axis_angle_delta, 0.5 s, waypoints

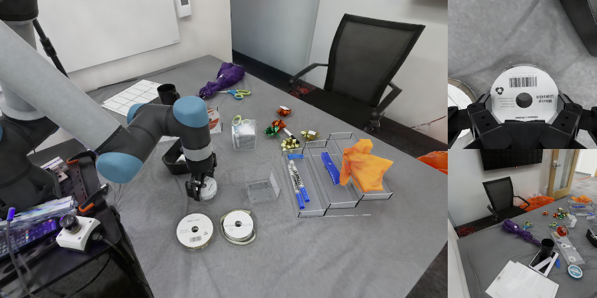R 453 -307 41, 0 0 -100, 86 51 0, 76. Camera 273 -731 613, 39 63 -67, 82 -57 -6

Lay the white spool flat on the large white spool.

position: -9.1 -9.6 1.4; rotation: 0.54 0.80 -0.26 0.1; gripper: 6.6
